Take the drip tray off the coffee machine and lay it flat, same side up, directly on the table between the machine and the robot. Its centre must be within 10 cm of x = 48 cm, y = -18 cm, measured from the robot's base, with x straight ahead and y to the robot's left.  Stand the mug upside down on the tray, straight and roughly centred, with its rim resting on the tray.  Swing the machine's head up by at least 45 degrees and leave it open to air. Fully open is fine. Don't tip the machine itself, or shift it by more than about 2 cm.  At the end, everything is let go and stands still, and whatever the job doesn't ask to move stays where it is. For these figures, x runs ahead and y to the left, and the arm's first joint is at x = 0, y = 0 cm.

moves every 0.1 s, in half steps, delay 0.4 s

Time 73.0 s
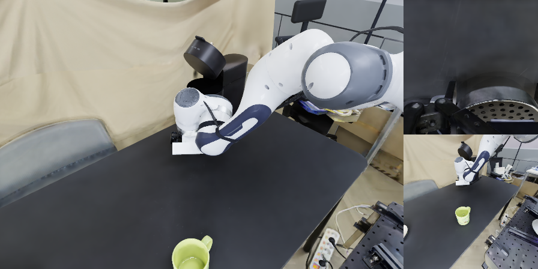C539 R487665436497591542400500494084e567546348

R501496512
R501496512
R501492512
R501490512
R501484512
R501476512
R501468512
R501460512
R501452510
R500444508
R502432502
R502422496
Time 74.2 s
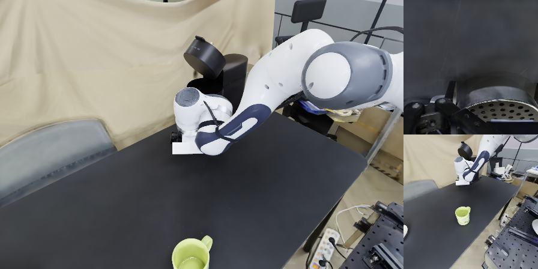C539 R487665436497591541400500494084e567546348

R503410482
R504398470
R513398447496514500490
R526412425488528503490
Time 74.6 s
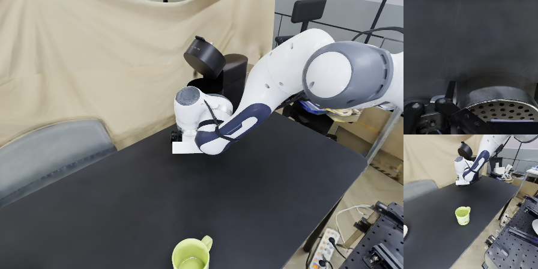C539 R487665435497591540400499494084e568545348

R560448411478542501490
R584474412474546501490
R602484419472548501490
R610486424472550501490
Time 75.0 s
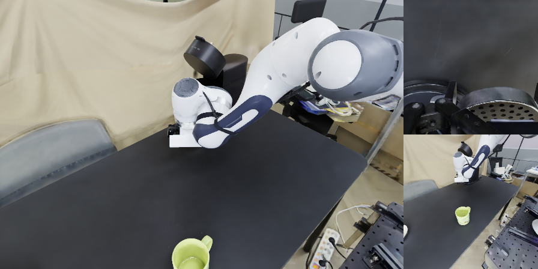C539 R485656435496591541400497496084e569540346

R612484426470550502490
R610480424472550501490
R608478422472550501490
R606478420472550501490
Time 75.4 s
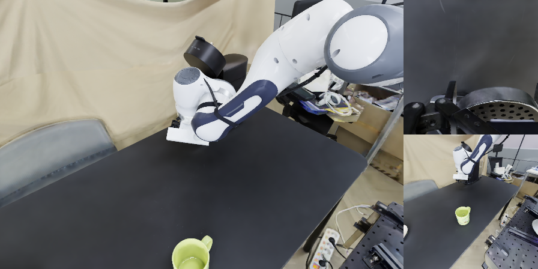C539 R491653428500595531401495516084e572532345

R610478416474546501490
R612480412478542499490
R590482423484530497490
R590484419490522497490
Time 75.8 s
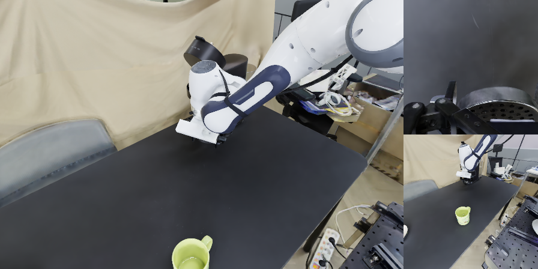C539 R504652423501598517408495539084e579527345

R590486415492516496490
R590488413496512496490
R598490411498510498490
R602490411500508498490
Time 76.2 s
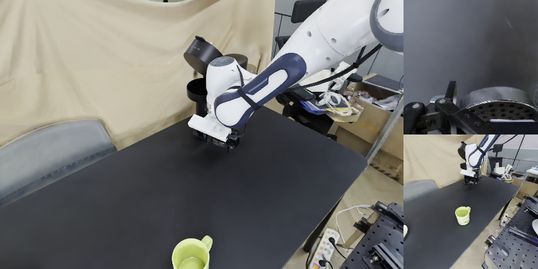C539 R516652417501600507416497554084e586521344

R606492410500508498490
R610496412500506498490
R612500414502504496490
R608502420
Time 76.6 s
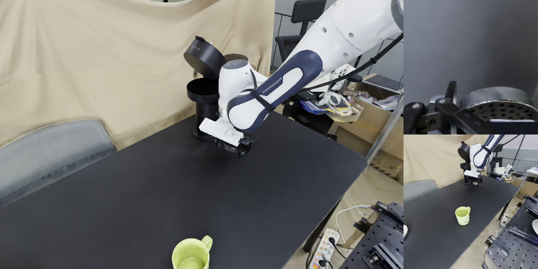C539 R526653410502600504418499557084e590516342

R606510424
R599514433
R589516439
R573512446
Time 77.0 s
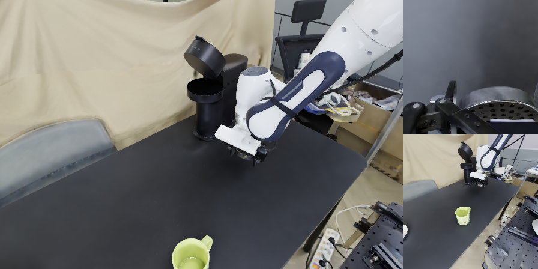C539 R538655402501600503419499559084e595511338

R550514453
R532514458
R520512461
R512514463
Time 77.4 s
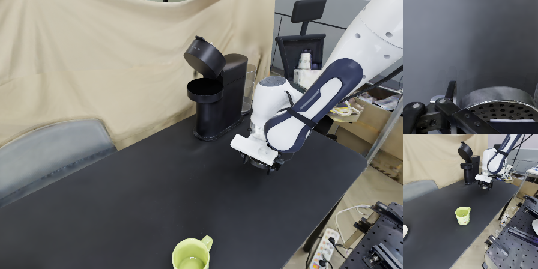C539 R549660397502600503420500559084e597508337

R506518466
R506520466
R506518468
R508516470
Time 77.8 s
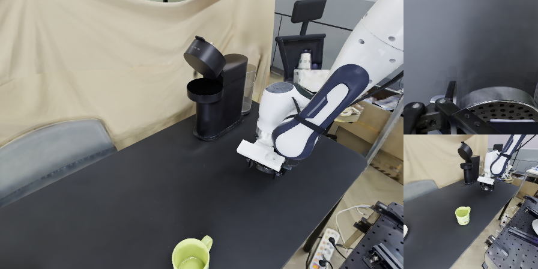C539 R553662395502600504419500558084e597509337

R506518470
R508518470
R508516470
R509512472
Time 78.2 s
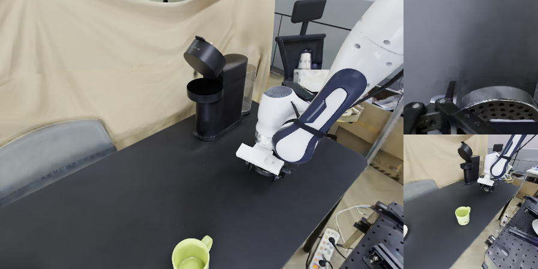C539 R552664394503600504418500558084e596509337

R509510474500504500514
R511508473
R511508473
R509504480
